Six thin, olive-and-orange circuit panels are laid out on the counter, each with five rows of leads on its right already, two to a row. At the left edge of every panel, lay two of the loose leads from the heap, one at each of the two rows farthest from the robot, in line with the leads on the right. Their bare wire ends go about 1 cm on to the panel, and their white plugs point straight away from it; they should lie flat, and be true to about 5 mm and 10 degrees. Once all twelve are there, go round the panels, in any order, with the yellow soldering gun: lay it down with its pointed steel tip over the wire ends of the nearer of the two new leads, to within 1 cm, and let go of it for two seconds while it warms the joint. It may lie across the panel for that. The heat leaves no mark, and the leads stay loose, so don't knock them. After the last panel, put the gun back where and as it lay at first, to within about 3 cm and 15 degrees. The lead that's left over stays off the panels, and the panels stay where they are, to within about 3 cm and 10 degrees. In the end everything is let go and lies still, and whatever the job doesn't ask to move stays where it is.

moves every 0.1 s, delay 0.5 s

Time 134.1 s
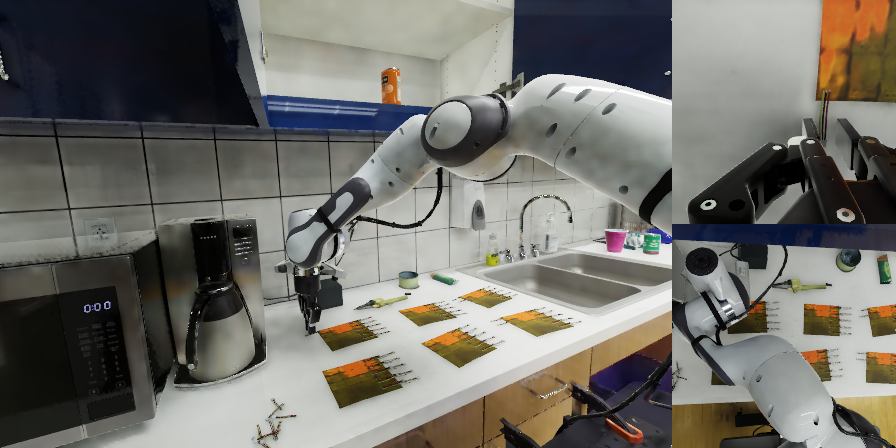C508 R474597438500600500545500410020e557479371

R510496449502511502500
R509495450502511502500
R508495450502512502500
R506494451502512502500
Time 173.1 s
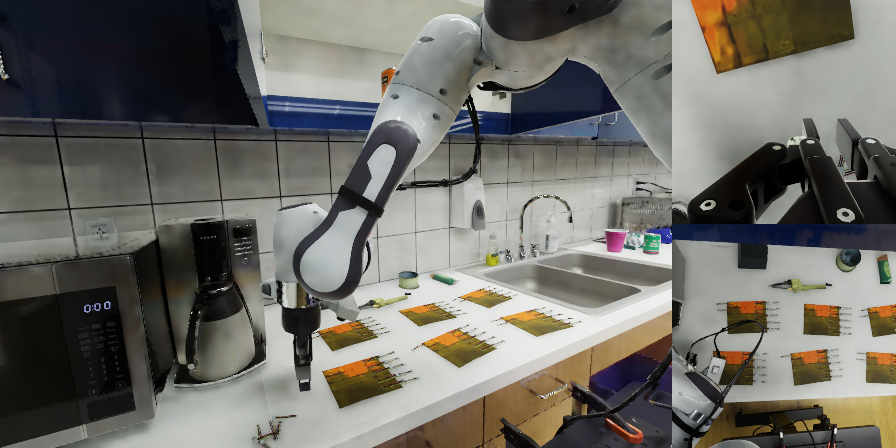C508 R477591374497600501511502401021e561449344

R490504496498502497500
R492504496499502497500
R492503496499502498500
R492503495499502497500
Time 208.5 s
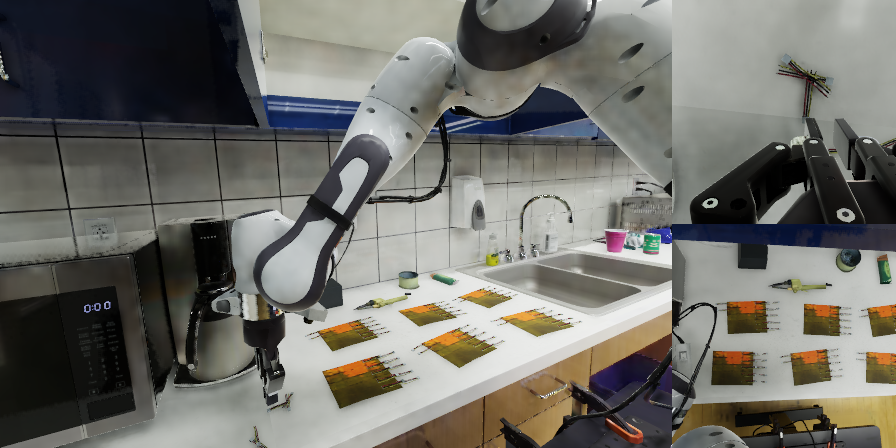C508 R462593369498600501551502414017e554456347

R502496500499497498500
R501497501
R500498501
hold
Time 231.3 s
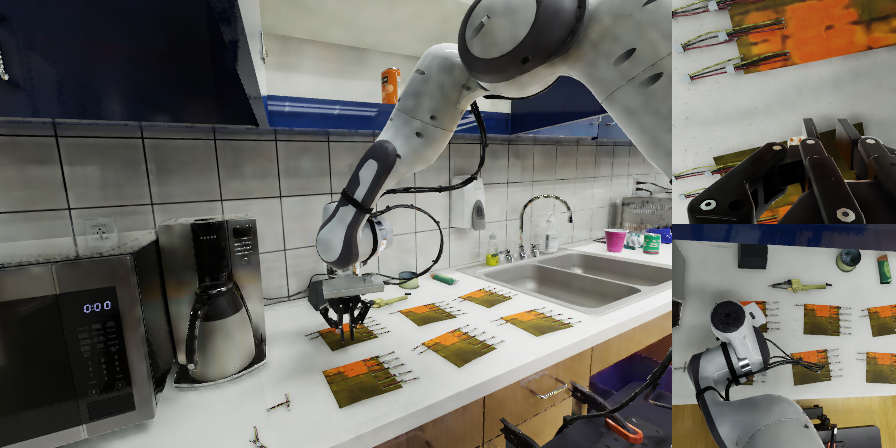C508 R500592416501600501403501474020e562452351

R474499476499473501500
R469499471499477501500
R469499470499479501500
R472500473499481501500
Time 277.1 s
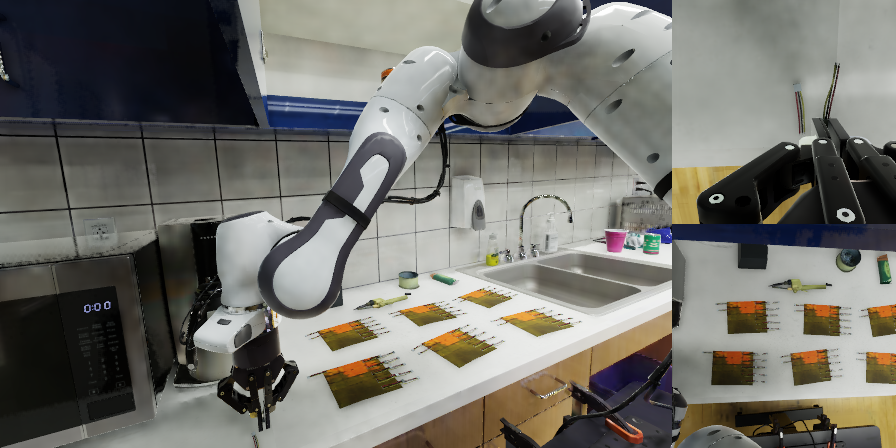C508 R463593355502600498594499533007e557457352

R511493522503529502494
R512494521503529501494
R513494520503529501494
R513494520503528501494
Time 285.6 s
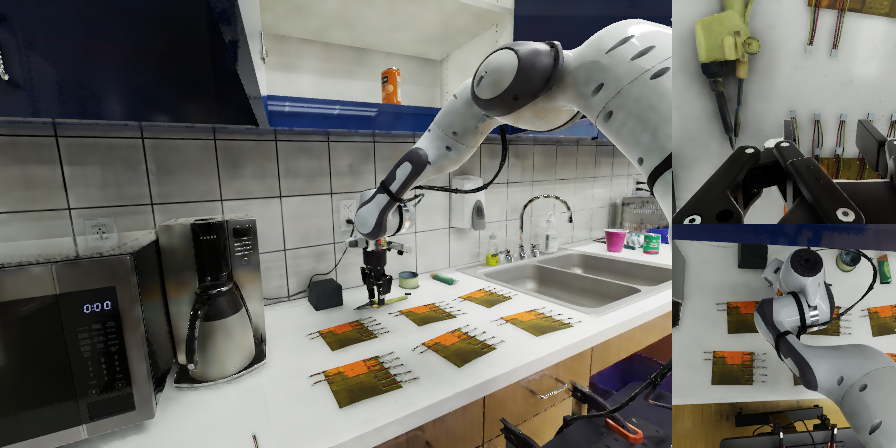C508 R526586459500600500546500411049e582460373

R507507526
R506507525
R506506523
R504506518
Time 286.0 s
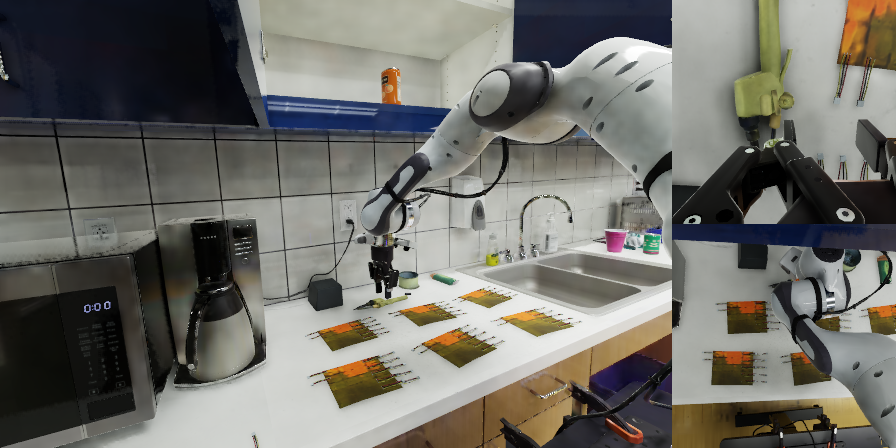C508 R533586471500600500544500410049e585465378

R503506516
R502506514
R502506514
R502506513
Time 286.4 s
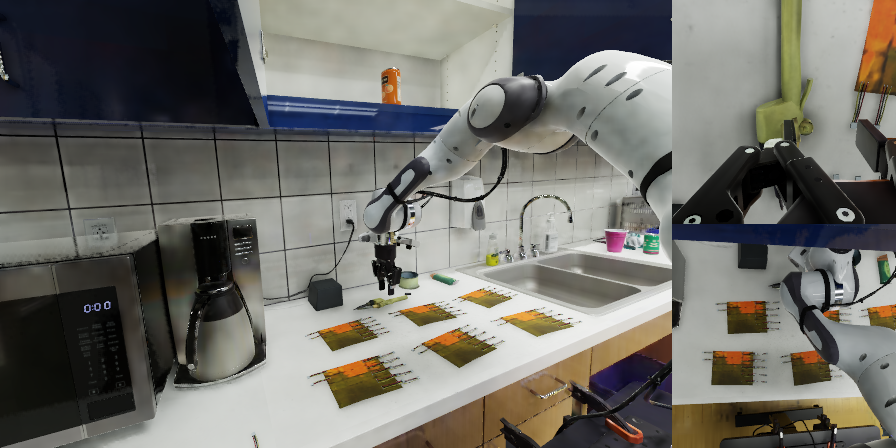C508 R537586477500600500544500410049e586469381

R503506513
R503506513
R501506511
R500505509
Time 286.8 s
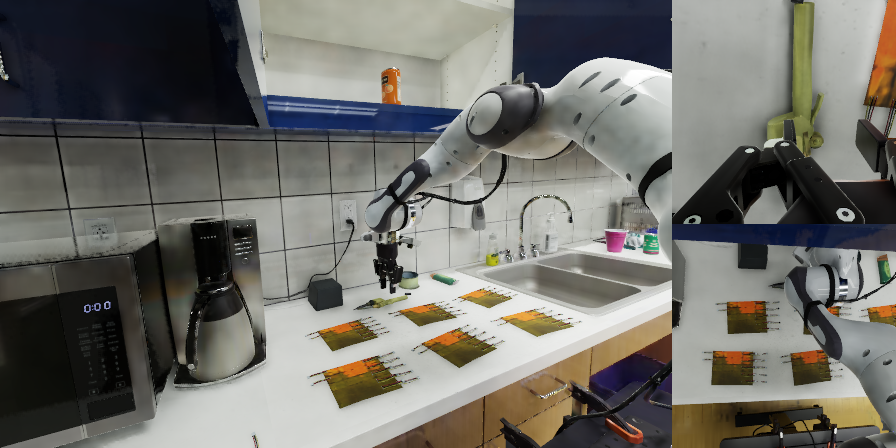C508 R539587480500600500544500410049e586472382

R498505506
R498505505
R498505504
R498505504
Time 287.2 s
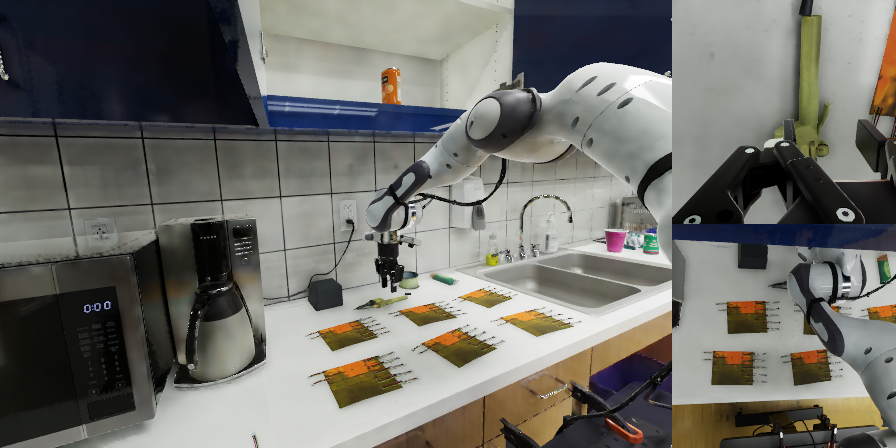C508 R540587483499600500544500410049e586473383

R498505504
R498504503
R498502502
hold
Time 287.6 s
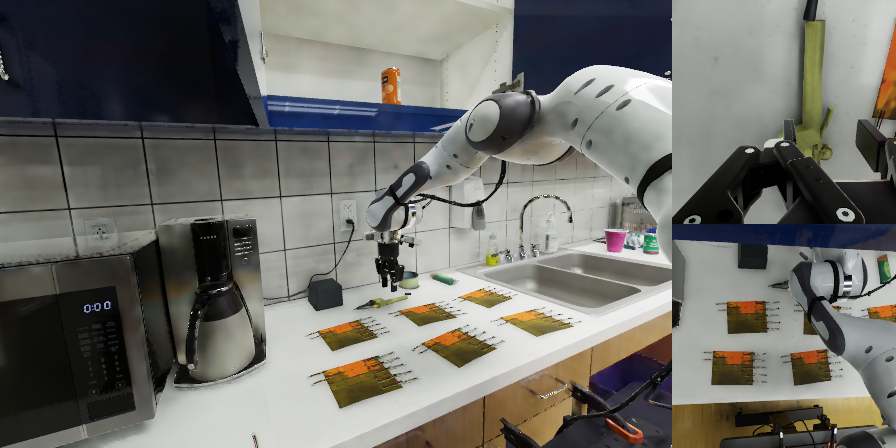C508 R540587484499600500544500410049e586474384

hold
hold
hold
hold
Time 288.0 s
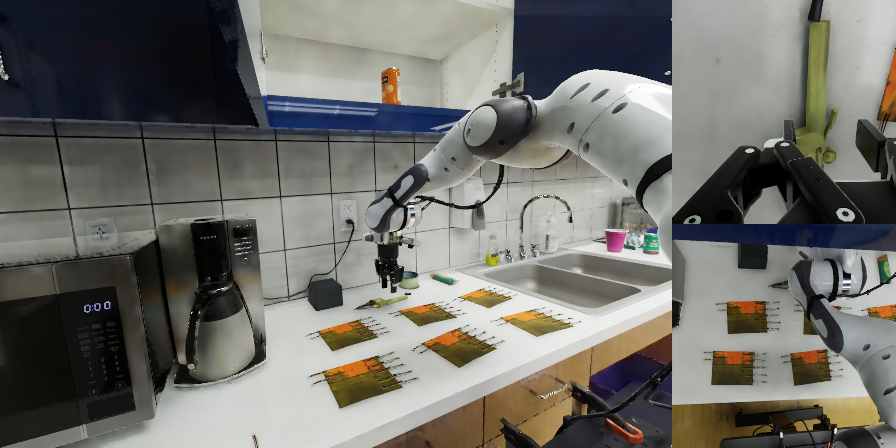C508 R540588485500600499545500411049e586476384

hold
hold
hold
hold
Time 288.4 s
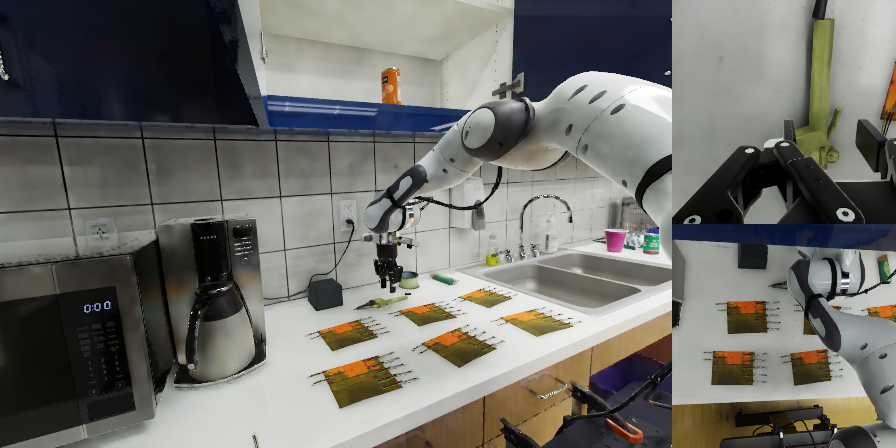C508 R540588485500600500545500411049e585477384

hold
R507506501
R513511504
R512511504
R510516504
R506518504
R504519505
R502518506
R500516508502499502500
R499514510503499502500
R498513511503499502500
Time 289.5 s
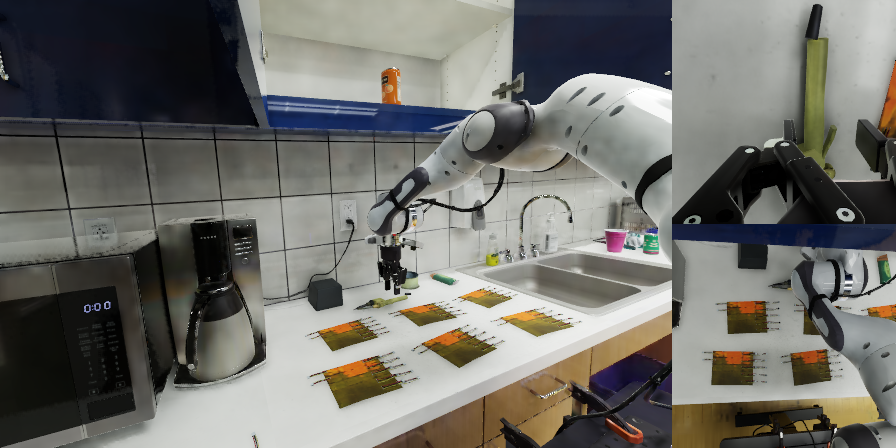C508 R544591485501600498545498411049e586478385

R498513510503500502500
R498513510503500502500
R498511510503500502500
R497508510503500502500
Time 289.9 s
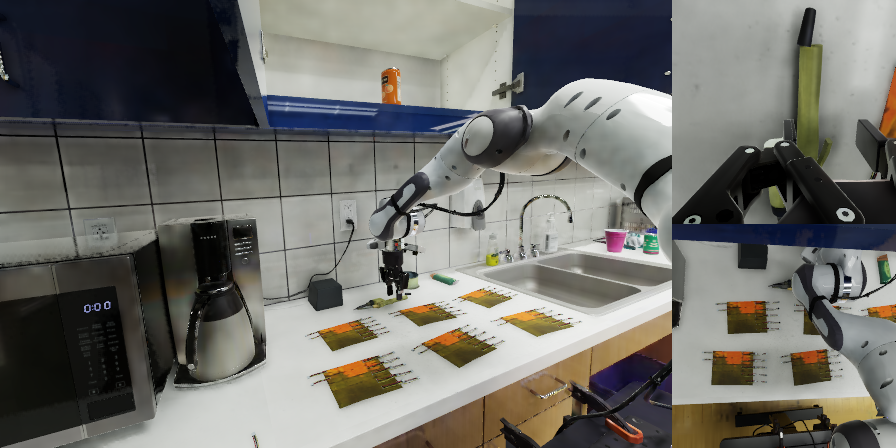C508 R545595484502600497545496411049e586479386

R497505510504500502500
R497504510504500502500
R497503510503500502500
R498504509503500501500
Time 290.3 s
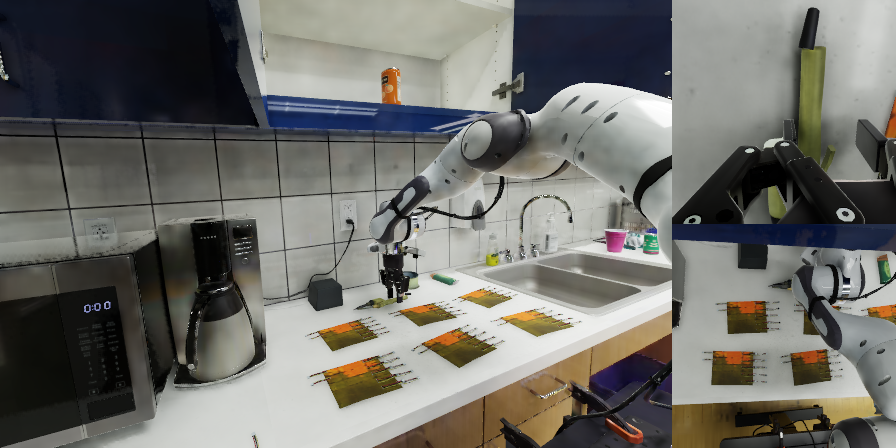C508 R545597484501600496545496411049e586481386

R498504507
R499503505
R500502503
hold
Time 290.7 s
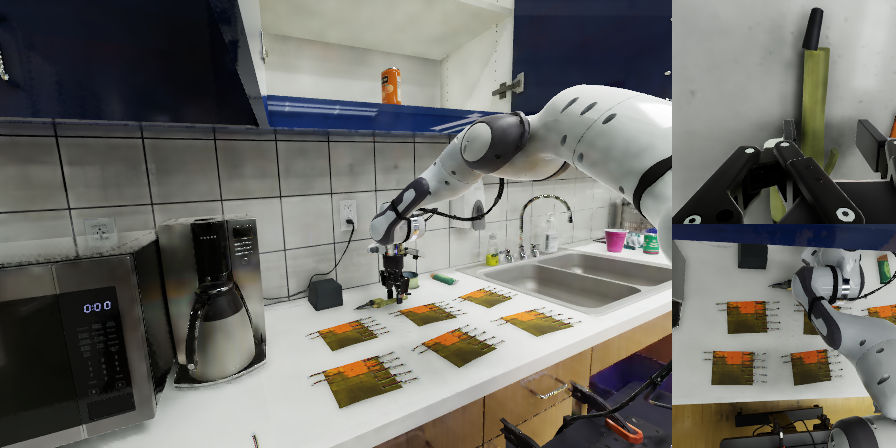C508 R545599485501600497545497411049e586482387

hold
hold
hold
hold
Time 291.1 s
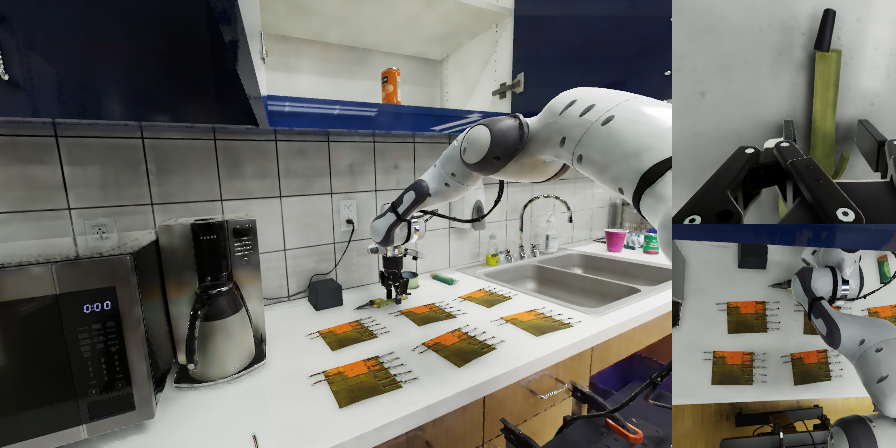C508 R545600486500600499545499411049e586483387

hold
R500500499500499500460
R500500499500499500460
R500500499500500500460
R500500499500500500463
R499500499500500500473
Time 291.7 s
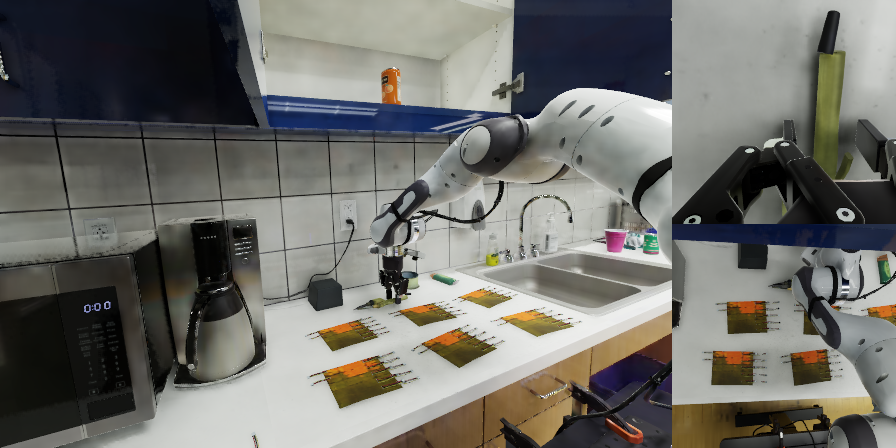C508 R545600487500600500545500411049e586483387

R499500499500500500482
R499500499500500500482
R499500499500500500482
hold
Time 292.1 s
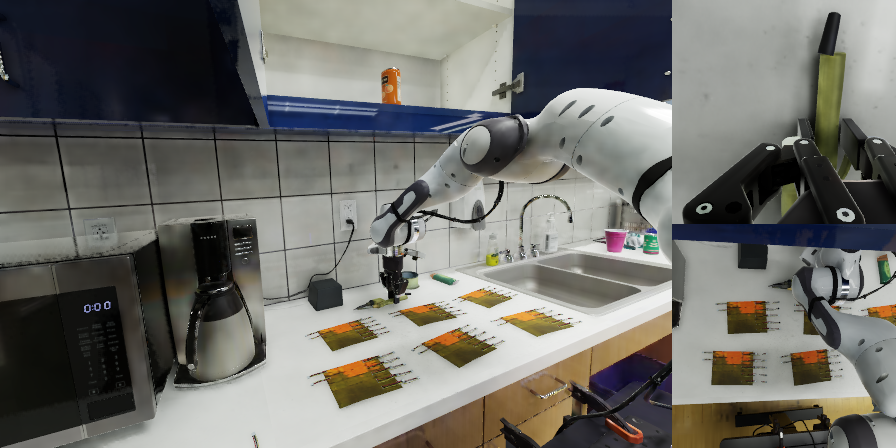C508 R545600487500600500545500411023e586483387

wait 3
R500491498
R500482498500502500490
R509473495500503500490
R519465492500505500490
R531466485499507500490
R540470479498508500490
R544478475498508501490
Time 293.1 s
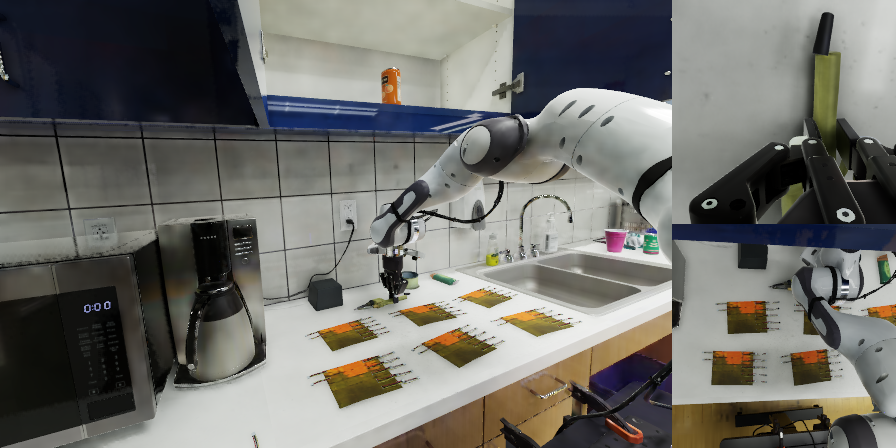C508 R545599487500600500546500411018e586483387

R544485473499508501490
R543489472499508501490
R542490471499508501490
R542490472500508501490
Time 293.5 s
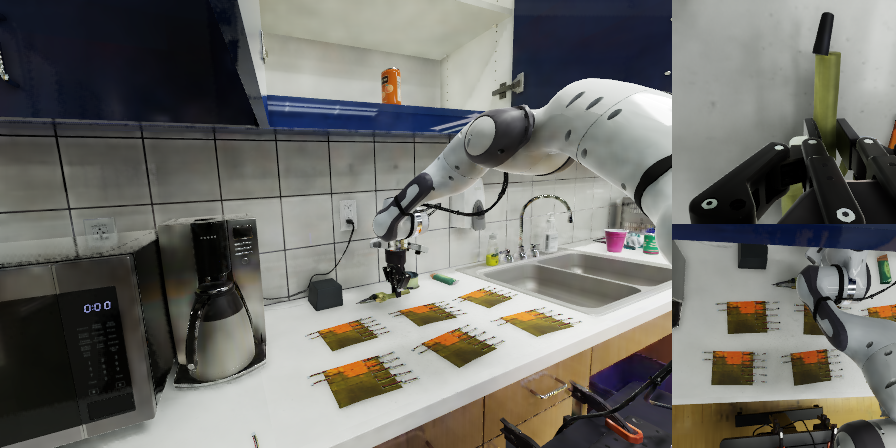C508 R549594487500600501543501410018e588478386

R543489473500508501490
R544489473500509501490
R545490474500509501490
R542493475500508501490
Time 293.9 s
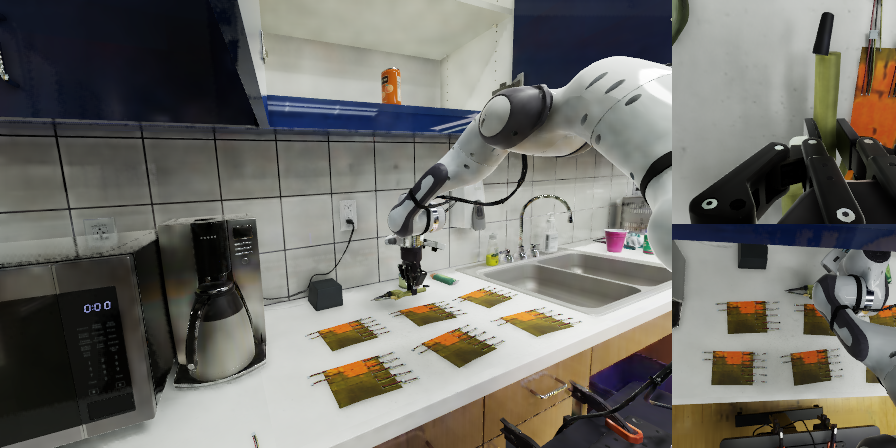C508 R562591483501600500538499408018e594470383

R537496478500507501490
R530497481500506501490
R519496486500504501490
R513498489501503501490
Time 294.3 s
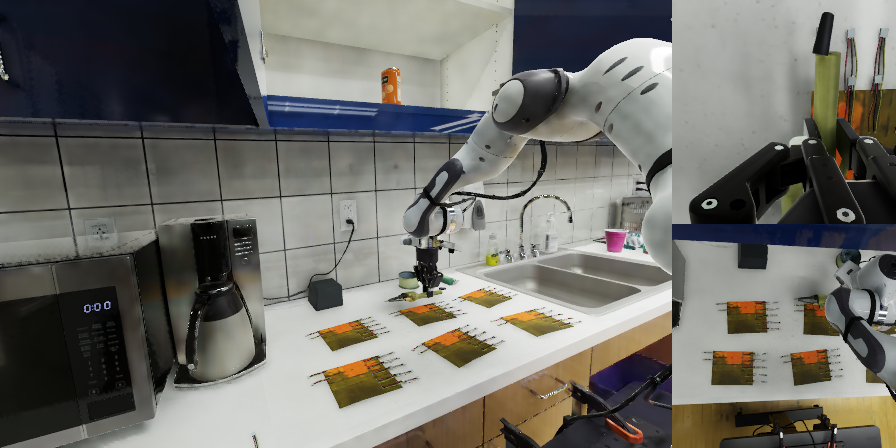C508 R574592478501600499532499405018e599464380

R510500492501503501490
R509501493501503501490
R510501494500503501490
R509500496500503501490
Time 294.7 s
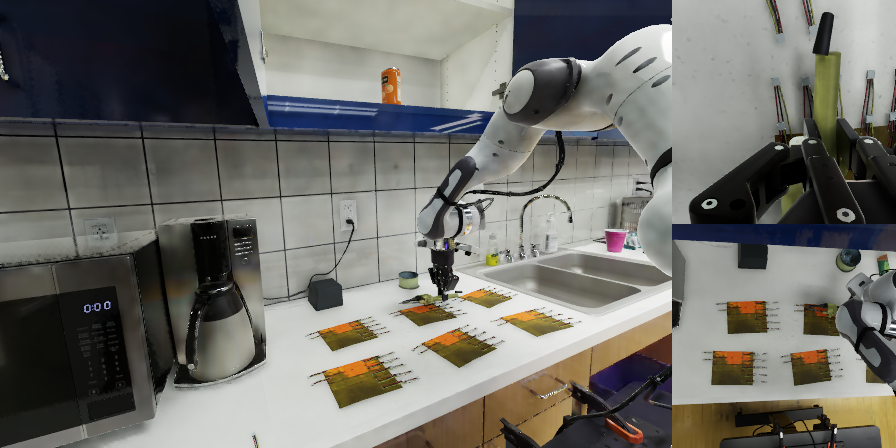C508 R584593473501600499527499404018e603461378

R507501498501503501490
R506502499501503501490
R505504499501503501490
R504504500
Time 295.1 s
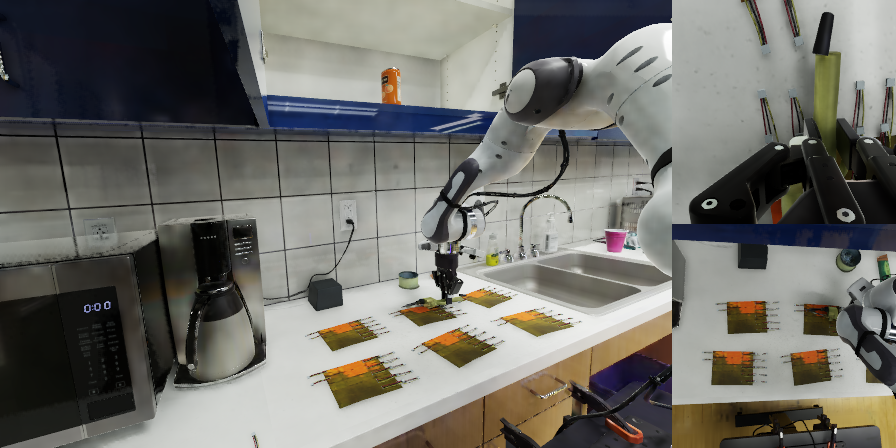C508 R587596471501600499525499403018e604461378

R504502501
R504500501
R504498502
R504498502
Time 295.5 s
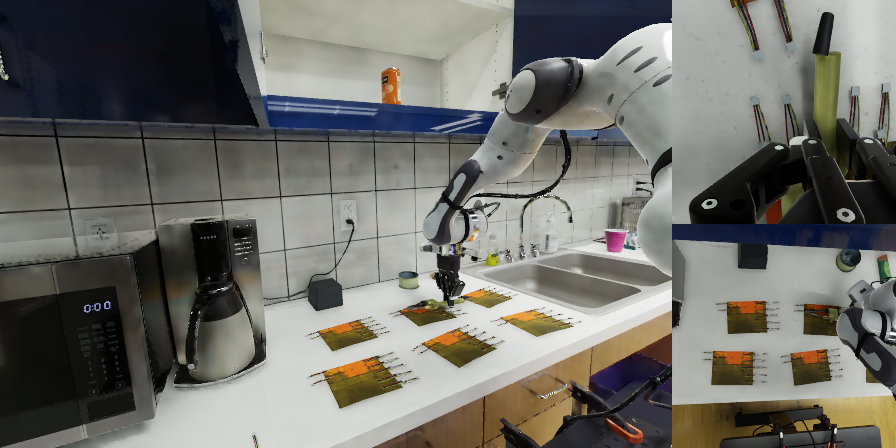C508 R588597470500600499525499403018e604461378

R504498501
R502498500
R500498500
R499498499
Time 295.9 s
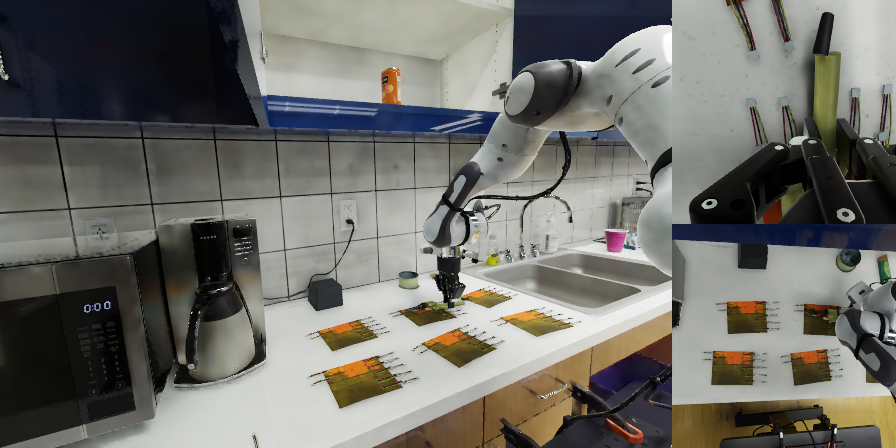C508 R588598470500600499525499403018e604461378

R499498499
R500498499
R501498499
R501498499
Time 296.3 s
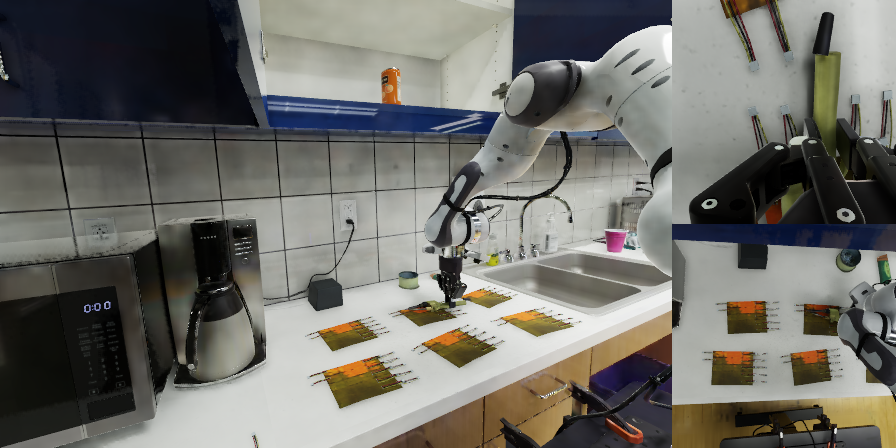C508 R589598470499600500522500402018e604461378

R501498499
R501498499
hold
hold
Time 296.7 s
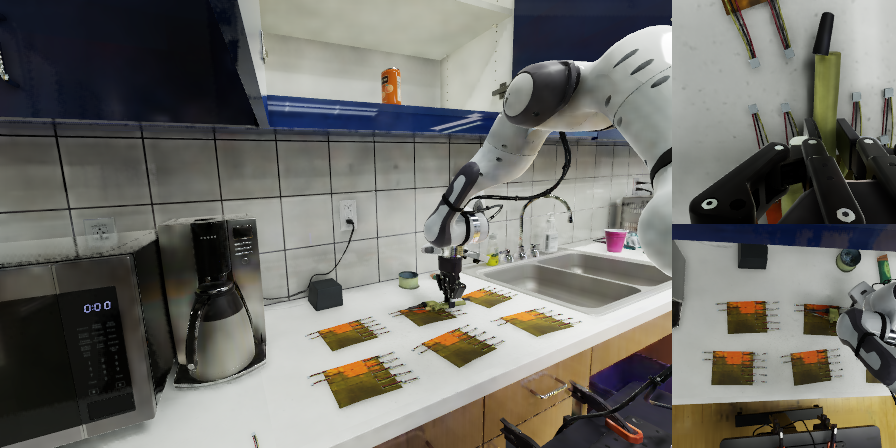C508 R588598470500600500522500402018e604461378

hold
hold
hold
hold
hold
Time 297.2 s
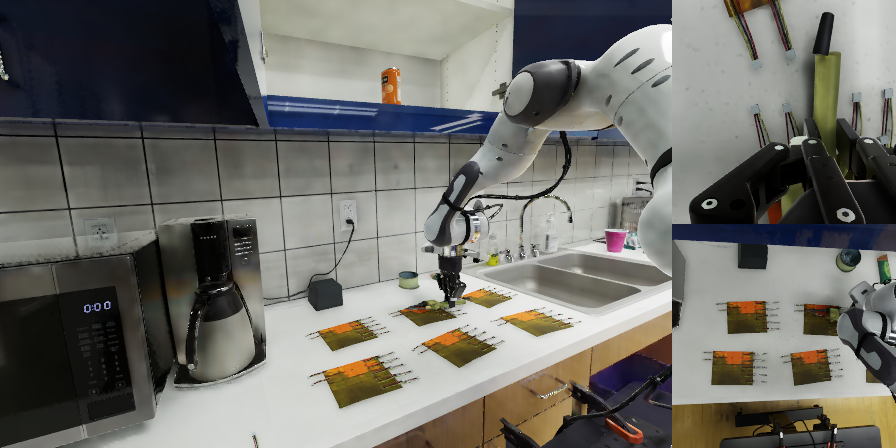C508 R589598471500600500522500403018e604461378

hold
R500500500499500500530
R500500500499500500530
R500500500499500500530
R500501499499500500522
R500502499499500500513
R500502499
R500502499
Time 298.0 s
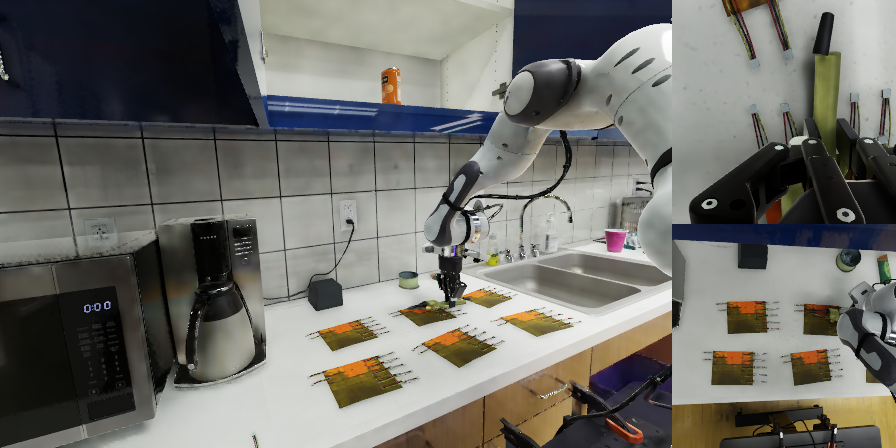C508 R589598470500600500523500403022e604461378

hold
hold
hold
hold
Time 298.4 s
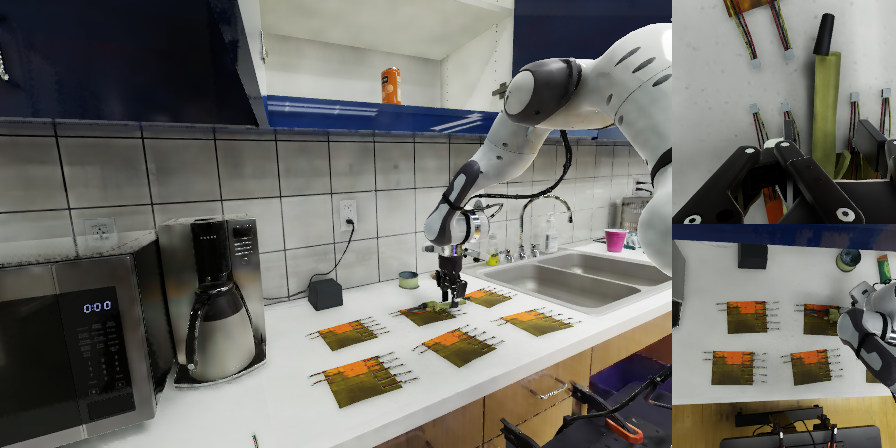C508 R589597470500600500523500403049e604461378

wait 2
R500503501
R500504501
R499504501
R499504501
R499504502
R499503502
R499503502
R499502502
R499502503
R499501503
R499501503
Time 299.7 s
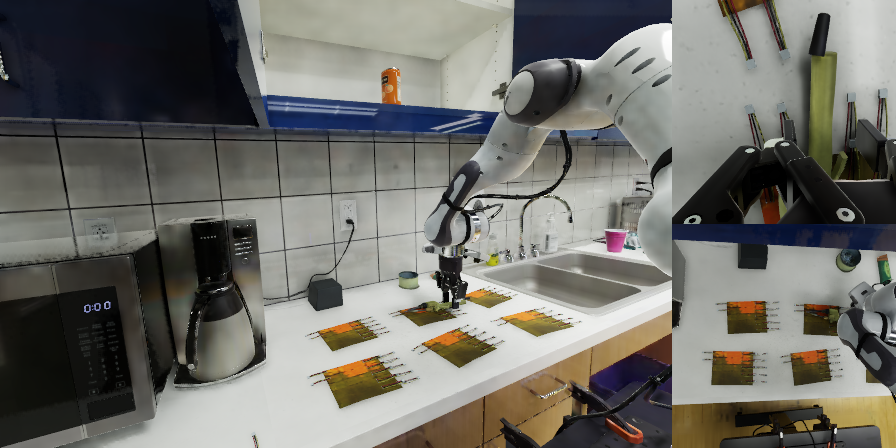C508 R589598470500600499523499403049e604461378

R500500502
hold
hold
hold
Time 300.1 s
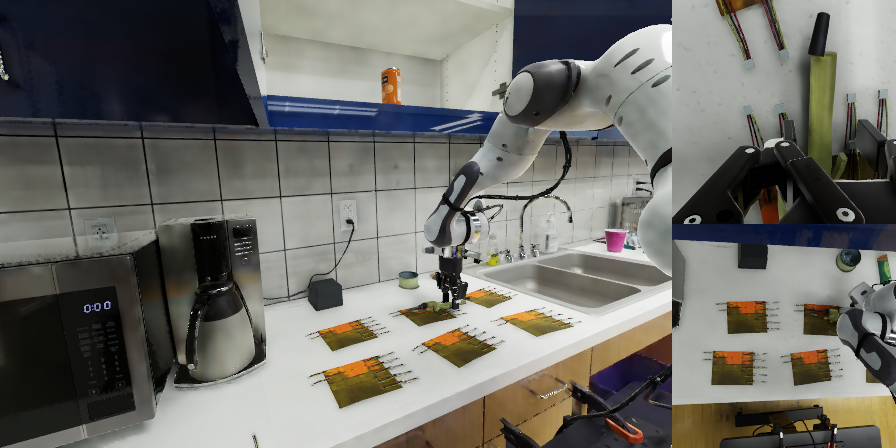C508 R589598470500600499522499403049e604461378

hold
hold
hold
R500500500500500500460
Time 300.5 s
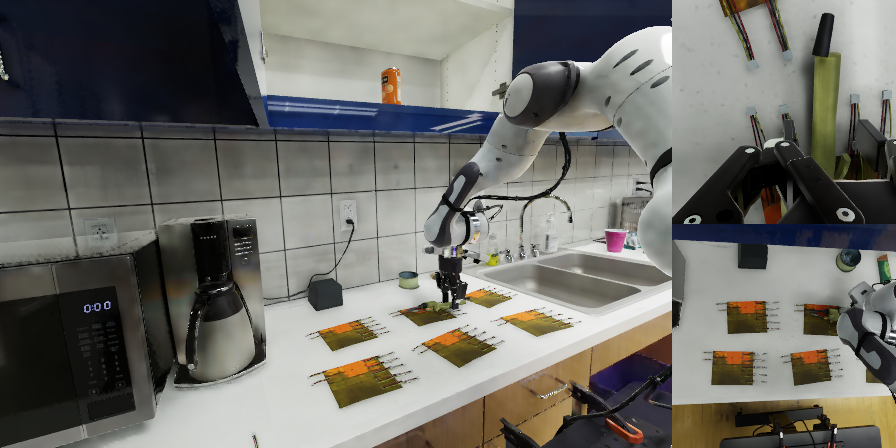C508 R589599470500600499522499403049e604462378

R500500500500500500460
R500500500500500500460
R500500500500500500464
R500500500500500500473
R500500500500500500482
R500500500500500500482
R500500500500500500482
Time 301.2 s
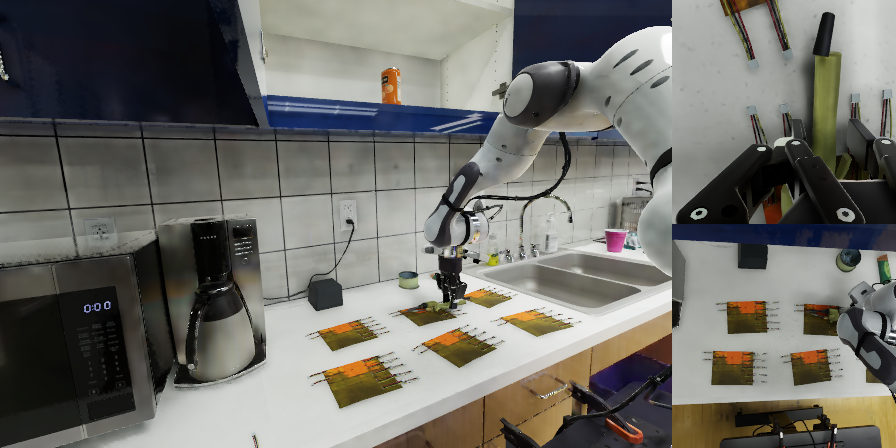C508 R589598470500600499522499403037e604462378

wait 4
R501491500
R502481501500499500490
R512473506500498500490
R523467509500497500490
R534469511499497499490
R541475512499497499490
R542483513498497500490
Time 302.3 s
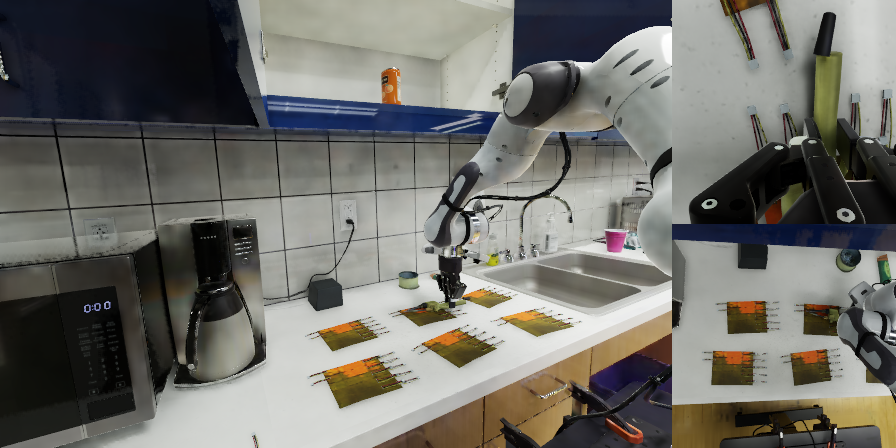C508 R589598471499600499523500403018e604461378

R542489514498496500490
R540493516498496500490
R539497519498496500490
R538499520498497500490
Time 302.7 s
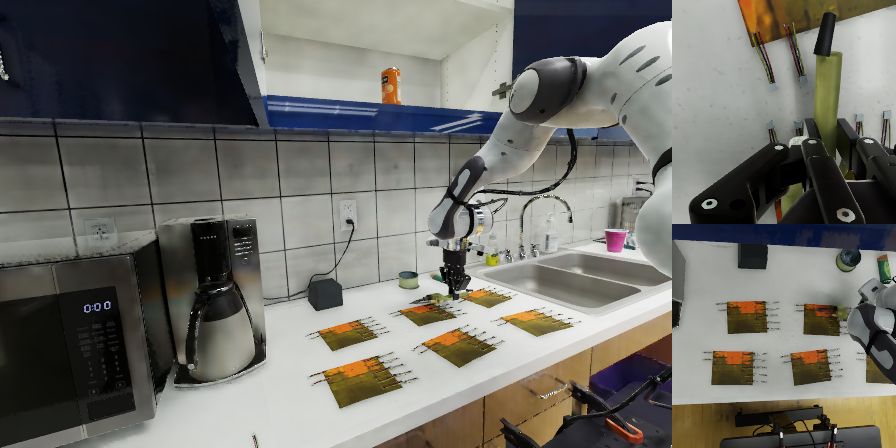C508 R595592475499600501525501403018e607460378

R538500521498497501490
R539500522498496501490
R540499522498496501490
R539499523498496501490
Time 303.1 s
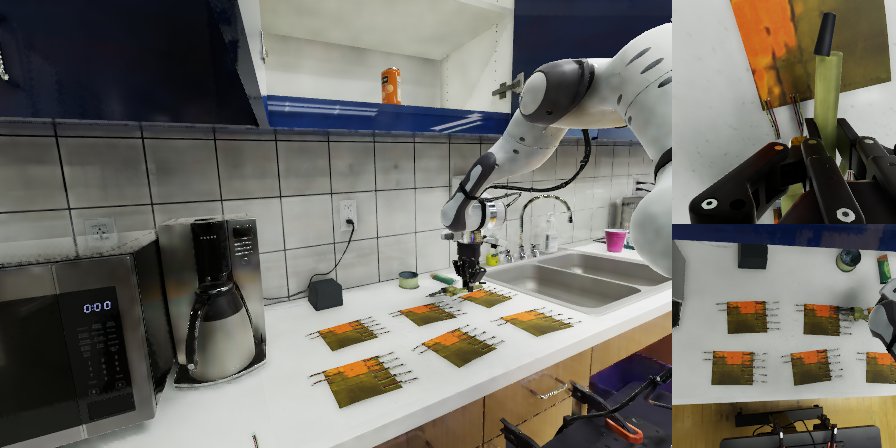C508 R609589480500600502529502404018e612461378

R538499523498497501490
R537500524498497501490
R537500524498496501490
R535503524498496501490
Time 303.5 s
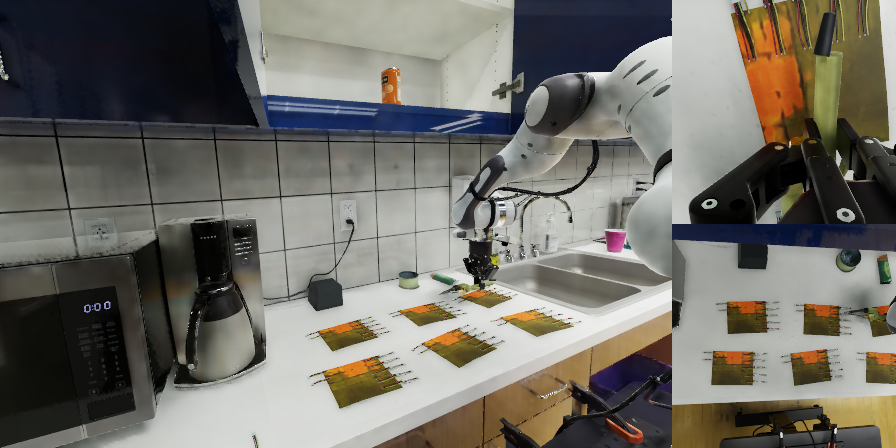C508 R620589485500600502532501405018e616465380

R530506522498497501490
R524507519498497501490
R516510516
R509511513
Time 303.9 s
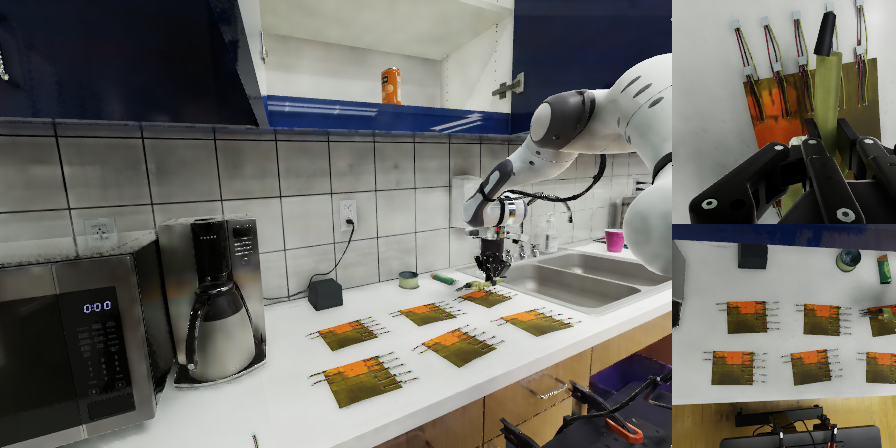C508 R636589491500600501535501406018e622473383

R504511510
R502509508499498500490
R500506506
R499504504
